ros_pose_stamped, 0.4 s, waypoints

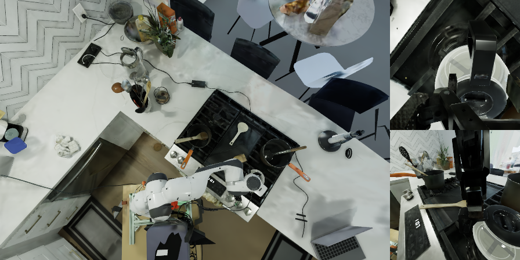R 123 -629 170, 1 -18 -98, 100 -1 1, 53. Camera 155 -284 1491, 24 -2 -97, -7 -100 0
pose: {position: {x: 0.1225, y: -0.6287, z: 0.1702}, orientation: {x: 0.708, y: 0.700, z: -0.059, w: 0.069}}
gripper: {position: 0.0530}

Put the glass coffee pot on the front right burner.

pose: {position: {x: 0.1256, y: -0.6042, z: 0.2021}, orientation: {x: 0.716, y: 0.692, z: -0.049, w: 0.078}}
gripper: {position: 0.0522}
